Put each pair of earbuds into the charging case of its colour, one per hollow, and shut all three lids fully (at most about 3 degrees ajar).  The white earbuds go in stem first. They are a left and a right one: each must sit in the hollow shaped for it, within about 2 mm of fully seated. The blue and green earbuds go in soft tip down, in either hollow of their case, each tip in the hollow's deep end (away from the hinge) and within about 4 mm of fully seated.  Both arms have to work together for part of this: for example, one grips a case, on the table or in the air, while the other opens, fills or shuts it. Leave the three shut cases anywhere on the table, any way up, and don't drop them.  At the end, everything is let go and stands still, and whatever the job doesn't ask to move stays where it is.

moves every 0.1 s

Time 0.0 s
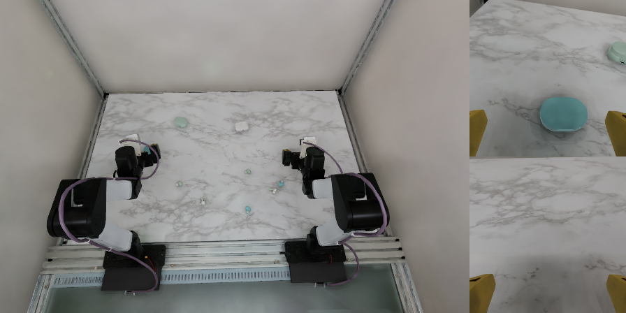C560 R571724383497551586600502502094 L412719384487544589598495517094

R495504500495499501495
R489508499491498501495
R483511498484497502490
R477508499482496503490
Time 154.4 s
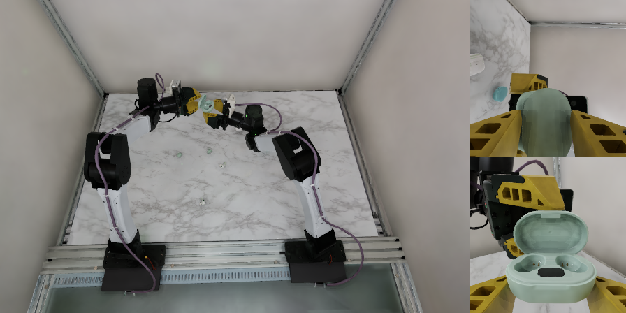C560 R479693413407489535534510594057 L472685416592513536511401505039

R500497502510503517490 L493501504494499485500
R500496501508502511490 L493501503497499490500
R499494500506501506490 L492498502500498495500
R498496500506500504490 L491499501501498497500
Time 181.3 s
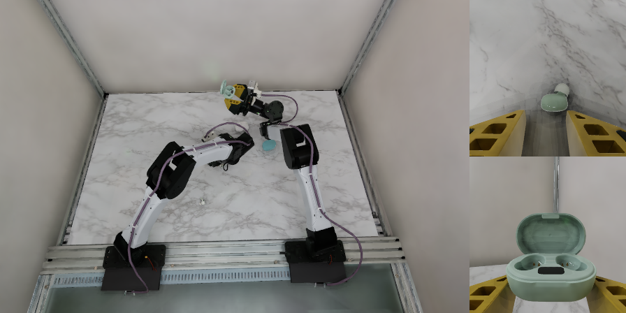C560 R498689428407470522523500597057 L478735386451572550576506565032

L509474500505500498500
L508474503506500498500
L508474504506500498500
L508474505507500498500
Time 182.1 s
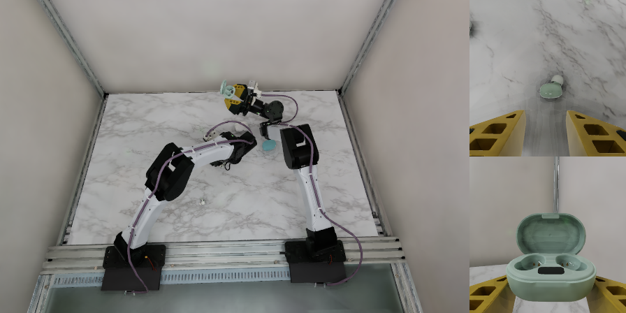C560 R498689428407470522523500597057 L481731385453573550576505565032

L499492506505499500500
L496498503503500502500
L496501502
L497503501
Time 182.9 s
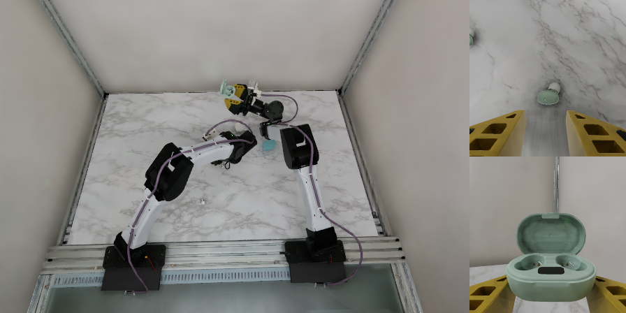C560 R498689428407470522523500597057 L480729386452570553576502565032

hold
hold
hold
hold
L498504502
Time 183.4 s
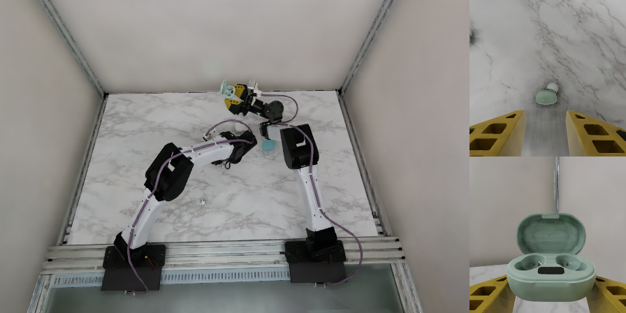C560 R498689428407470522523500597057 L481729386453570553576501565032

L495508505
L494511507
L493512509
L493511509
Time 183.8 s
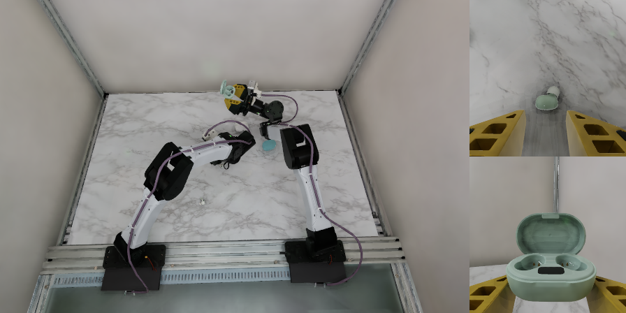C560 R498689428407470522523500597057 L480731387453570554576501565032

L494511508499499500500
L495512506
L496513505
L496516505
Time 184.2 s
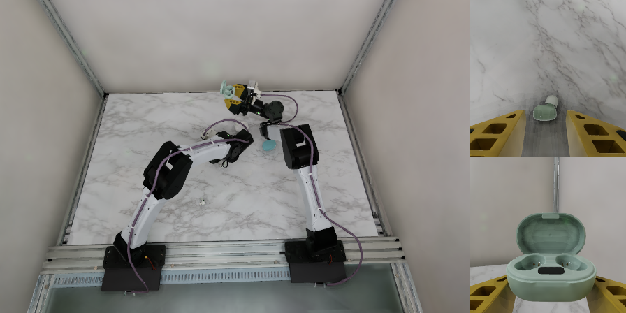C560 R498689428407470522523500597057 L478732389453570554576499566032

L496517503
L496517501497500502500
L496516500497500502500
L496515500497500502500
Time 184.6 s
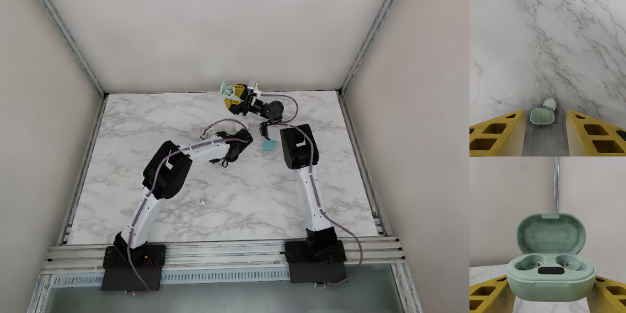C560 R498689428407470522523500597057 L478732390454570555576499566032

L496515500497500502500
L496515499497500502500
L496515499497500502500
L497514498497500502500
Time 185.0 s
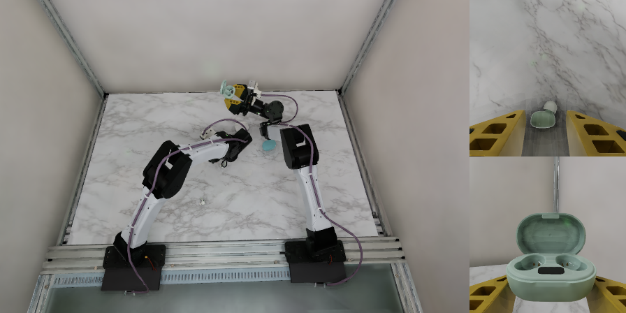C560 R498689428407470522523500597057 L477733390454570554575499566032

L499513498497500502500
L500509498
L500504499
hold
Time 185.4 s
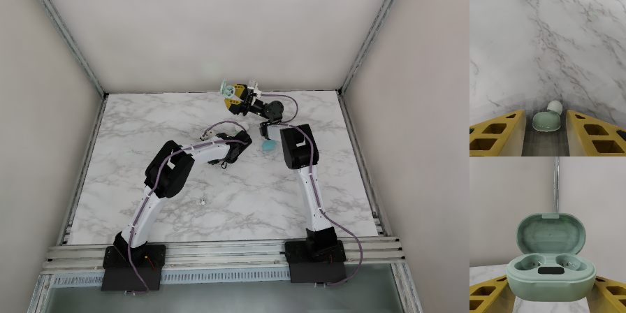C560 R498689428407470522523500597057 L477735390452570553575502566032

hold
L501500499499500499495
L501500500499500499495
L501500500499500499490
L501500499499500500490
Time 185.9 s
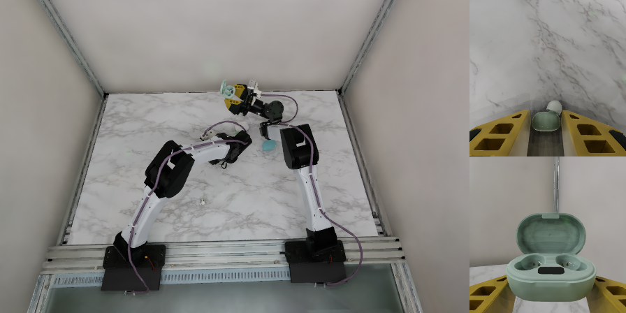C560 R498689428407470522523500597057 L477735390452570553575501566023

L501500499499500500490
L501500499499500500490
L501500499499500500495
L501500499500500500495
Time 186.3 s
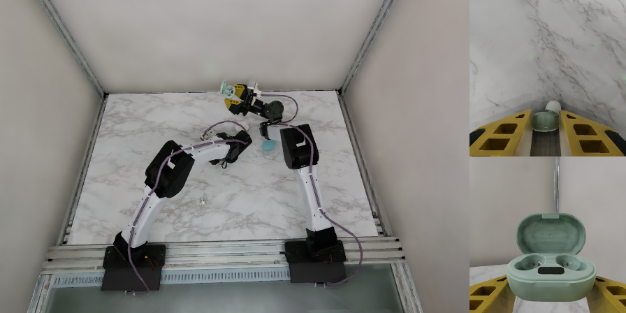C560 R498689428407470522523500597057 L477735390452570553575502566020

L501500499500500500495
L500500500500500500505
L500487500
L501474500
L499460499499502501500
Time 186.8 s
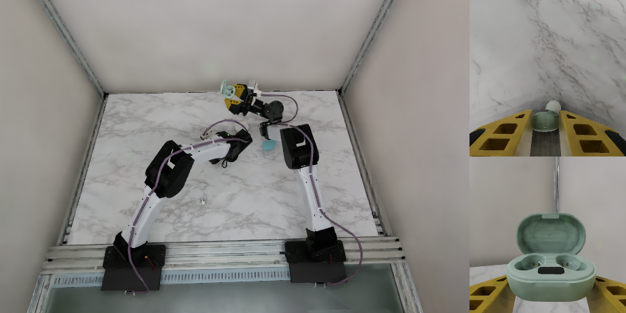C560 R498689428407470522523500597057 L477734390452571552576503565020

L496449499499503501500
L493447497499503502500
L491437497499504501500
L489430496499505501500
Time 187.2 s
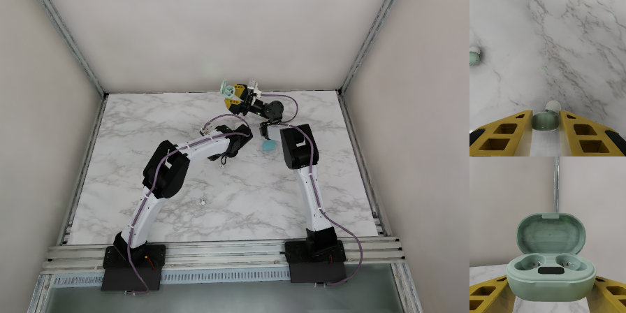C560 R498689428407470522523500597057 L476725389451572549577510563020

L488432495499506501500
L485433492498507502500
L483435490497507502500
L483440490497507502500
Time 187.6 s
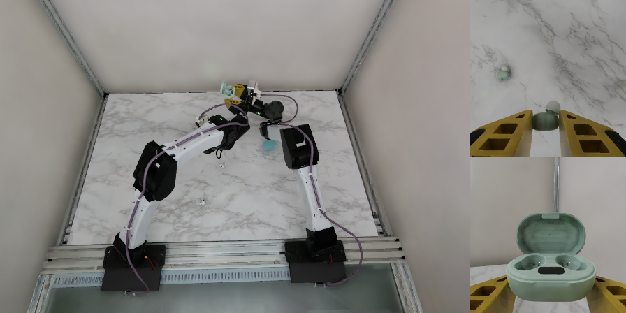C560 R498689428407470522523500597057 L473711387452573548581515557020

R493495494500504502490 L481439489497507502500
R486490488500507504490 L479439486496508503500
R483486485500509506490 L480442486496508502500
R478471477504513507490 L478441486496510502500
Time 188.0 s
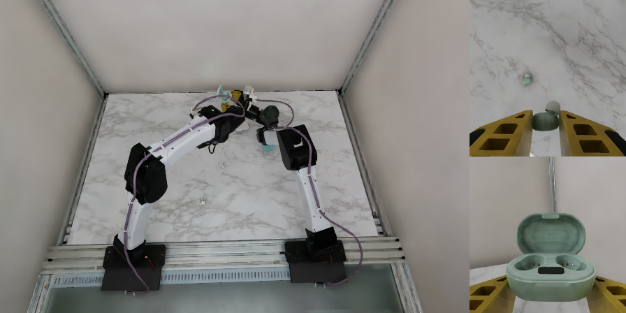C560 R494694425408471527527506596057 L469701384453575546583521551020

R479460473506517508490 L476440486495512502500
R484458474507518508490 L477444486496512502500
R483459474509522508490 L477443487495514502500
R483466476509525508490 L476444488494517503500
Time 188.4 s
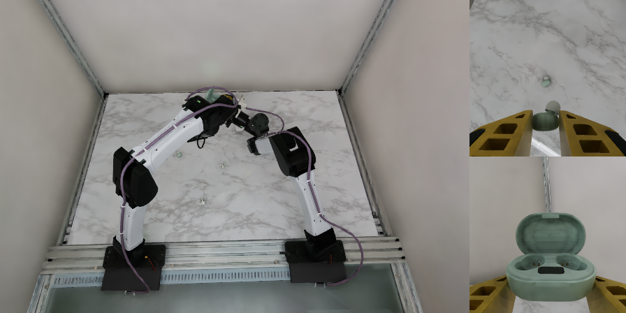C560 R484687414415466540540507591057 L463687381456578545588528539020

R490475483507522506490 L481454490496514502500
R488477484507524506490 L480455492496516502500
R487478484507527506490 L481455493496519502500
R484479480507530505490 L481454496497521502500
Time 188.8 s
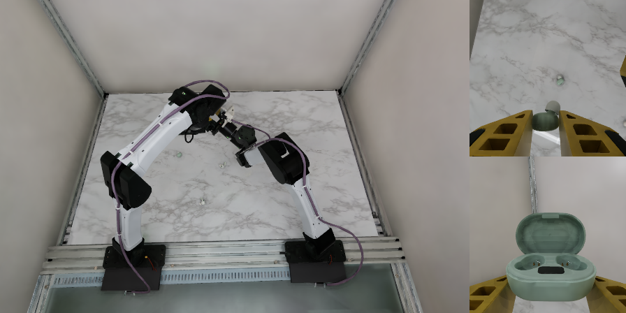C560 R475687407425464556558507581057 L458679380460580544591534522020

R479480475506531504490 L480453497498523502500
R479482474505531503490 L481457496498523503500
R483485477504532502490 L483463496497523504500
R496486488504526502490 L488471496499518503500
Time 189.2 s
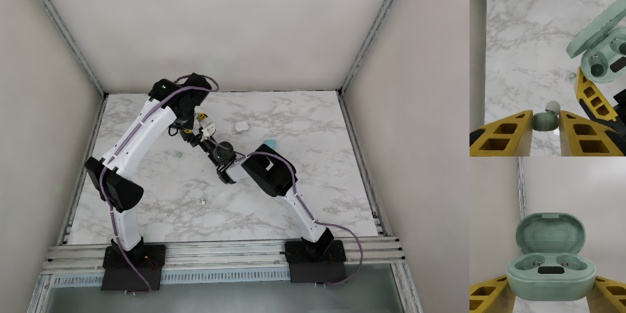C560 R463687395440463571575505566057 L452671380465582546592539501020

R496491492502525501490 L489477495498517503500
R490498491501525500490 L487479494498516503500
R490503493500522499490 L487480494499514502500
R480518488497520496490 L485483493499513502500
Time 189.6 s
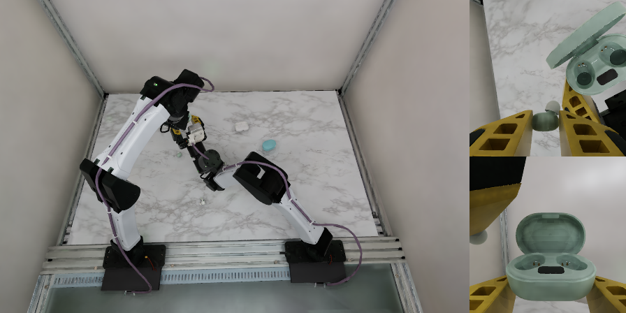C560 R460683392456461581586506550057 L449670380467583544589543487020

R475529485494519494490 L486488491497513503500
R474531488493519493490 L486492490496513503500
R472534487492518492490 L487497490495512504500
R472537488491517490490 L486500489495511504500
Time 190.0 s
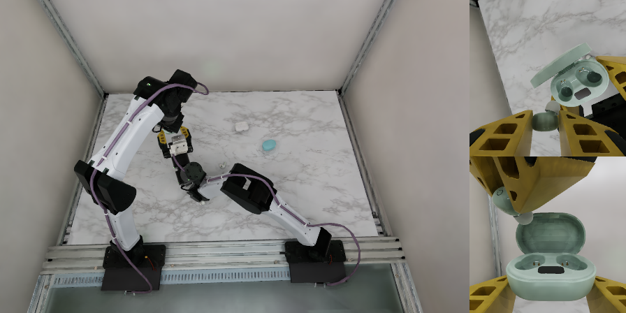C560 R449687384471465589594507534057 L445672378467586539584546471020

R471539488490517490490 L486501488495511504500
R480535493492513490490 L490496491498508501500
R479536492492511489490 L490497491498507501500
R477539491492511489490 L489499490497507501500
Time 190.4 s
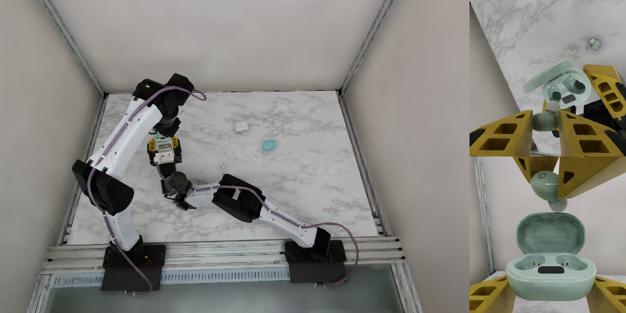C560 R442693379482472594597507521057 L442676376465587533579547460020

R470541487491512489490 L487505487495508502500
R476537489492508489490 L490500490498506500500
R478542482491508487490 L491500490499506500500
R480543480491509486490 L491502490498507500500
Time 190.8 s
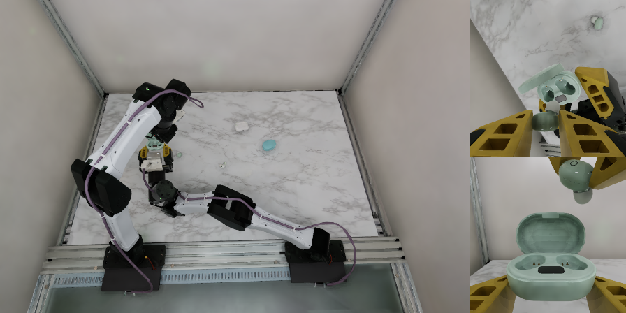C560 R435699374490478597599506511057 L438681372463589526574546451020

R479544478490510487490 L488506488496507501500
R483540483492507487490 L486512486494508501500
R489533490494504486490 L486515486493509501500
R495524499496502487490 L489511488495508500500
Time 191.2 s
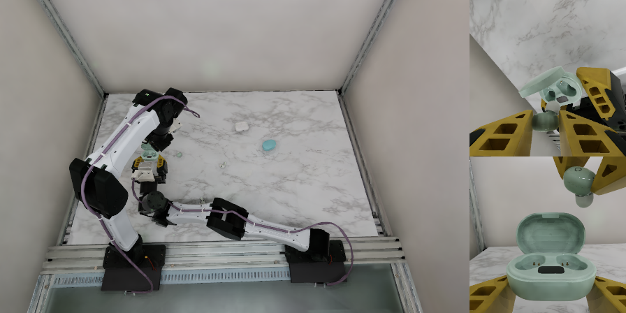C560 R430706367496485599600503504057 L433688367460590516569541440020

R497518503498500490490 L493509493499507499500
R497515504499500492490 L497507497502505498500
R496514504499499492490 L498506498504504497500
R497513504500499493490 L499504501505503497500
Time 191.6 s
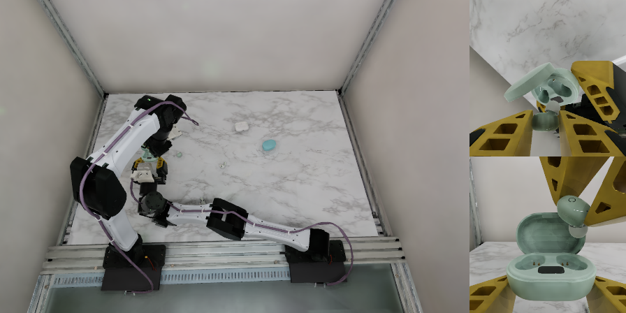C560 R430707367496486599600499503057 L432694365458590511565538434020

R497510503500499495490 L499501501505502496500
R498508503500499497490 L500500502505502496500
R498504501 L500500501505501496500
R497497500 L499500500505501497500
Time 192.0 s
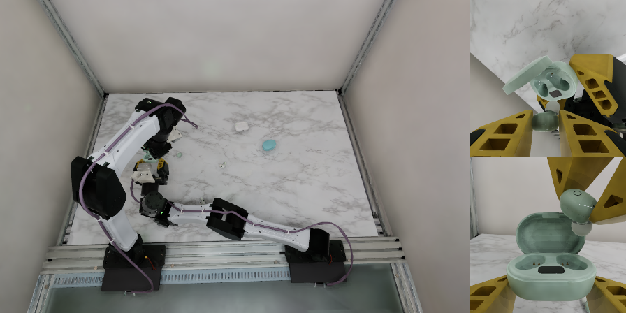C560 R430711368496488599600493503057 L431697365459591510564537432020

R498495499 L499501500505501497500
R498495499 L500498500506501497500
R499495499 L500495501506501497500
R500496499 L501492501507501497500
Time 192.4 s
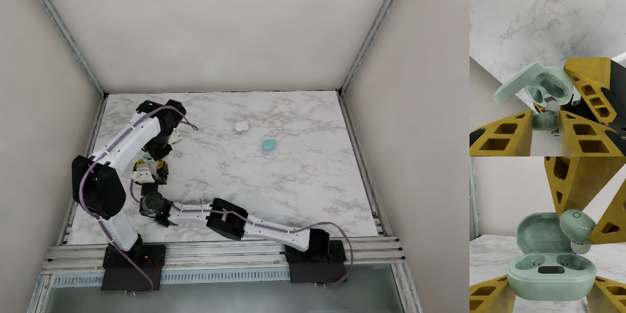C560 R430711368495487599600493504057 L431699365459591510563536432020

R500496499 L501491501507501497500
R500496499 L500491501506500497500
R500496499 L500491501506500497500
R500497499 L500492501505500497500
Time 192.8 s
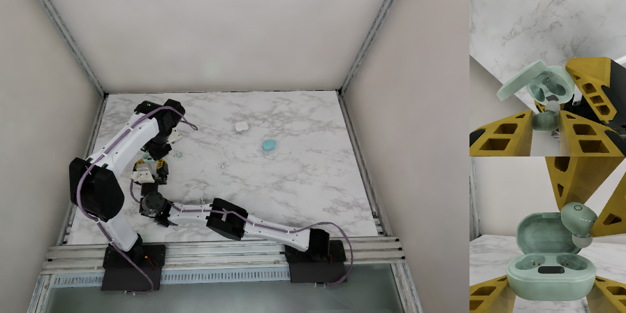C560 R430710368495487599600493504057 L431697365460591513564537433020

R500497499 L500495501504500498500
R500497499
R501498500
R501499500
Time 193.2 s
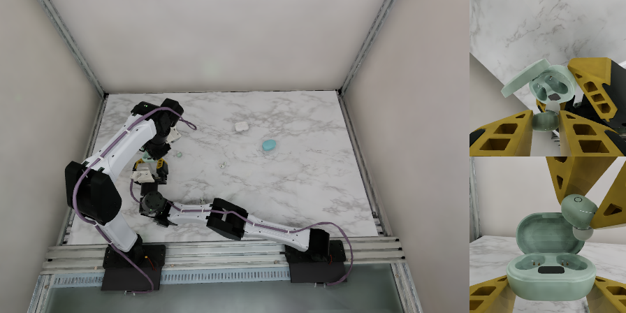C560 R430710368495487599600494504057 L431696365461591515564539434020

hold
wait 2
L501503499500504502500
L501505499501508504500
L501507500502509505500
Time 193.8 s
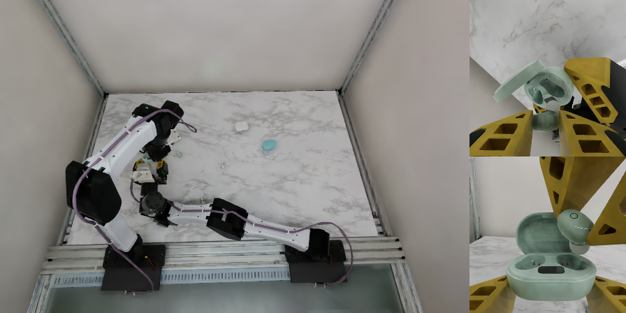C560 R430710368495487599600495504057 L431699364461591514562538431020

L501504503504508505500
L502501506506508505500
L501502507505506505500
L500502506505504505500
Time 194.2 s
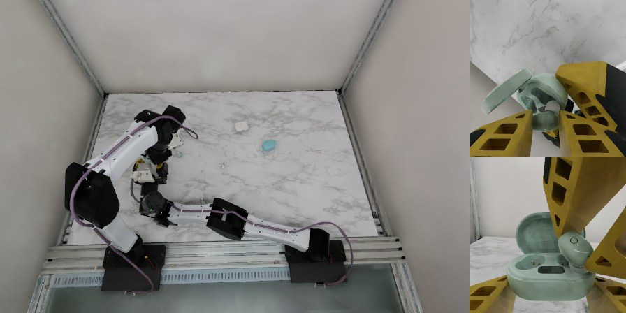C560 R430710368495487599600495504057 L431702364460590518557540428020

L500502505504502504500
L500500504503502504500
R500497500 L500498504503502503500
R500497500 L500498504503502503500
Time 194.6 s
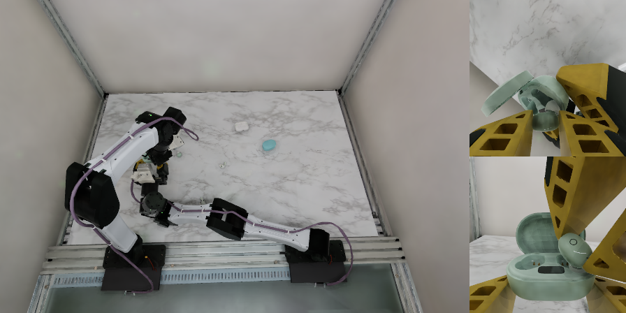C560 R430711368495487599600494504057 L431702364460590519556540428020

R500497500 L499498503502501503500
R500497500 L499498502502501503500
R500497500 L499498502502501503500
R500497500 L499498502502501503500
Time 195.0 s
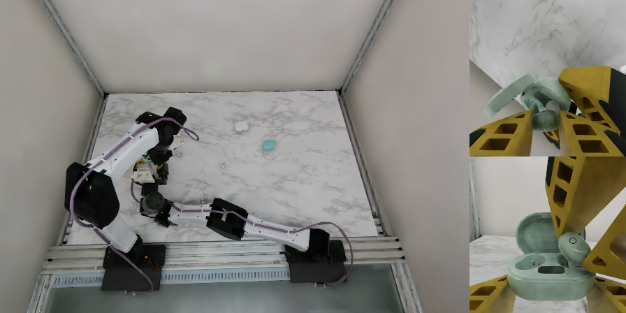C560 R430711368495487599600494504057 L431702365459589520556542428020

R500497500 L499498502
R500497500 L499498501
R500497500 L499498501
R500497500
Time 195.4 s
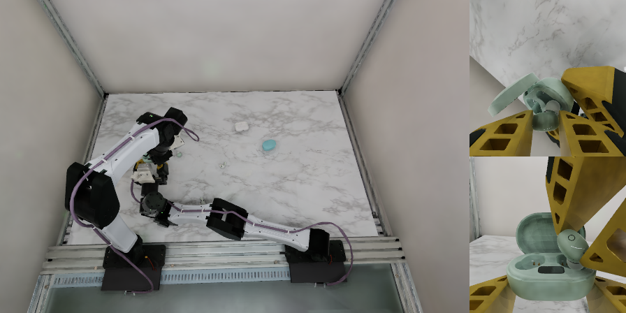C560 R430711368495487599600494504057 L431702365458588521554544428020

R500497500
R500497500
R500497500
R500497500
R500497500
R500497500
R500497501 L501498499500500500514
R500497500 L501497499500500500507
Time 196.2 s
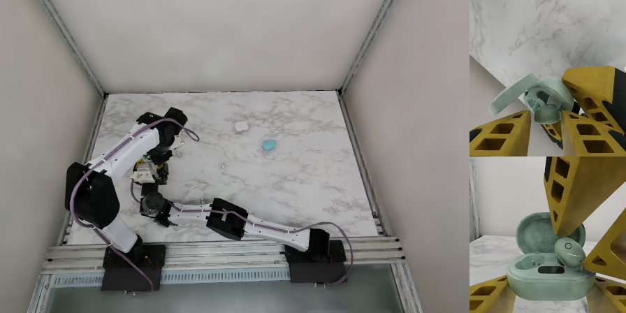C560 R430711368495487599600494504057 L431702365457588522554544428024

R500498500 L500497499
R499497500 L501499498
R500498500 L500489498
L500479498
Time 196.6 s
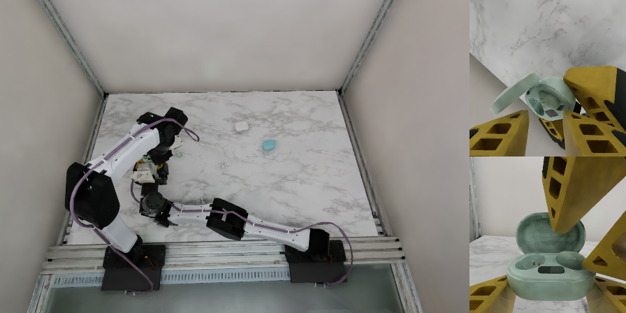C560 R430711368496487599600495504057 L431701366457587522554545429027

L502465500502498498500
L503456502504496497500
L502463499503495498500
L504466500507491497500
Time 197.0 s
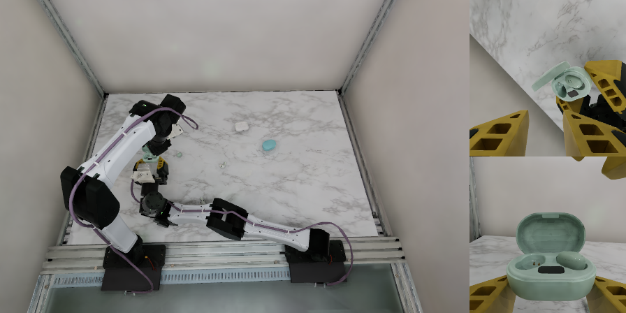C560 R430711368496487599600495504057 L433688369459587528556548433027

L507469502510487496500
L511466506515483493500
L512466510518481492500
L511472509517480491500
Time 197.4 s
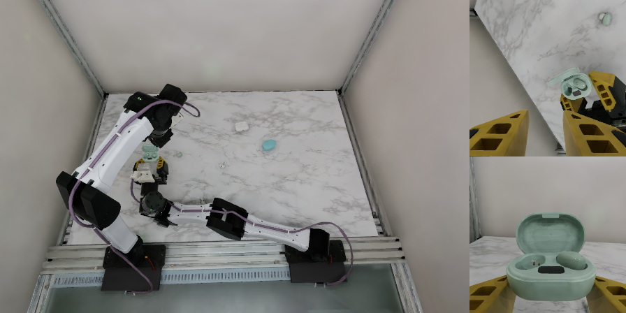C560 R430710368496487599600495504057 L437675371463584539567553449027

L511477509516479491500
R502497514502498499490 L511484508515478491500
R505492528504496497490 L510488508515477491500
R505493527504496497490 L506495505510481494500
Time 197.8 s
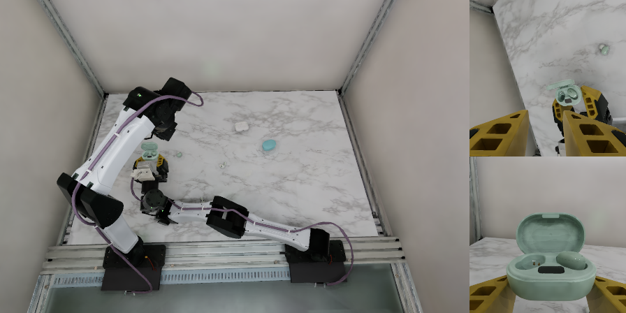C560 R430708371493485599600492506057 L441668372463581546579553471027

R509489534504496499490 L504499505509482495500
R510489536505494500490 L503501505508483495500
R509489537505492499490 L504502505509483495500
R506492528504493499490 L503502505507486496500
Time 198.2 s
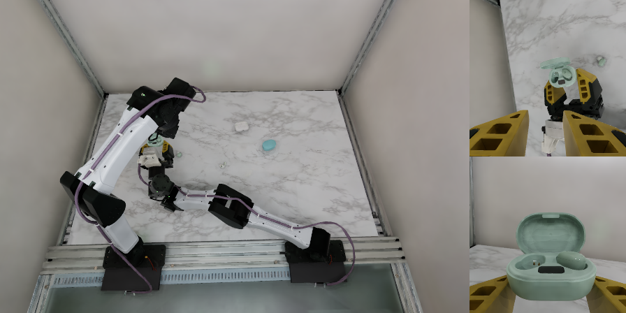C560 R434704383490482598599489508057 L442667373461579548585551486027

R508491529504493500490 L503504505508485496500
R510492529504492499490 L503505505508484496500
R513492534504491498490 L504507504509483495500
R509493526503492499490 L503507504506486497500
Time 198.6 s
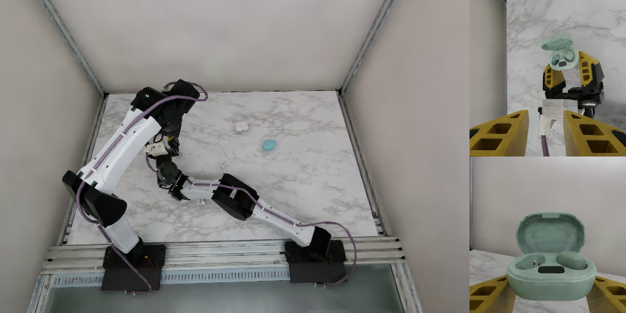C560 R438701393483479596598486514057 L444667373459577549588547500027

R514492529503492500490 L502510503506485497500
R516493529502491500490 L501514503506483498500
R519494531502490499490 L502516502507482498500
R514494524502491500490 L501515502505485499500
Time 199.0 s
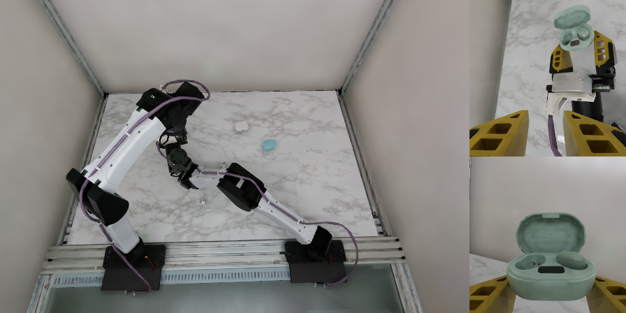C560 R444698403476478595596483520057 L445668373457575550590542515027

R518495525501491500490 L500518501505485500500
R520496524500490499490 L499521500506483500500
R525498526500489499490 L499524499506482500500
R518497520500491500490 L499521500505485501500
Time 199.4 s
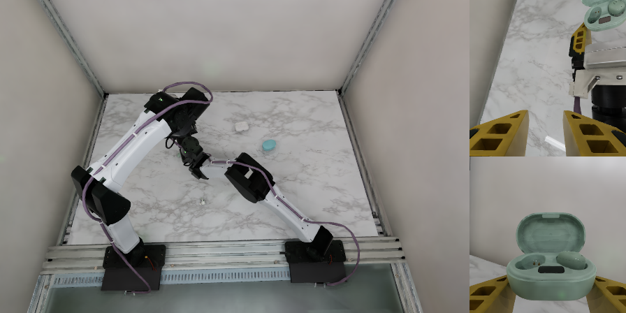C560 R452696412468478592594480528057 L446671372452573549588538529027

R523498520499491500490 L499522502506485501500
R526500518498490500490 L499523503507484501500
R531502519497489499490 L500527503509483501500
R523500514498491500490 L501523504507486501500
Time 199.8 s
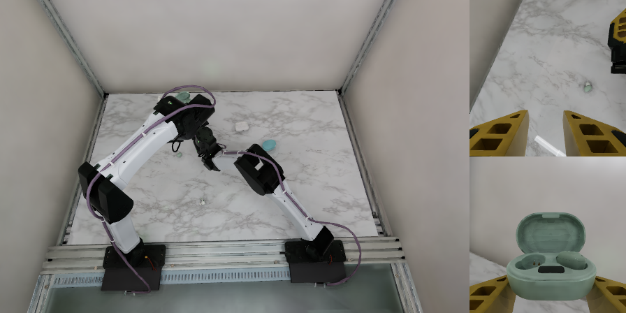C560 R461695419461480590591479535057 L446676372447571547584535542027

R527500514497491500490 L502525506509486500500
R529504510496490500490 L503526508511485500500
R535507510494488499490 L504531508512484500500
R526505507495490500490 L504527508510487500500
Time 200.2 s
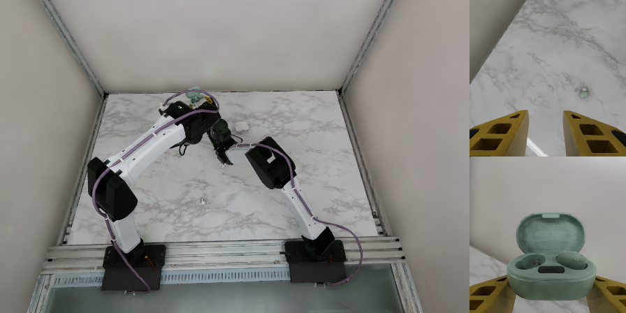C560 R472695424453484587587478544057 L447682372442568546578530555027

R530505506495491501490 L505531510511487500500
R531507502494490501490 L505534512512487500500
R537510500492489501490 L506541513513486500500
R526507499494491501490 L505535511511488501500
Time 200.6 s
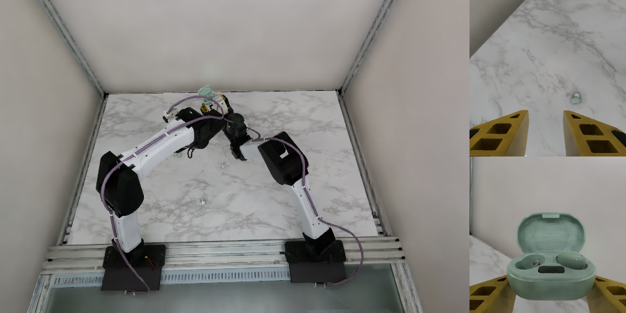C560 R483696426445490583583480552057 L449690374438564545572523565027

R530506498493492502490 L504537512511489500500
R531509493492491502490 L504540513512489500500
R537513490490489502490 L504548514513489501500
R528511492492491502490 L503543512510491501500
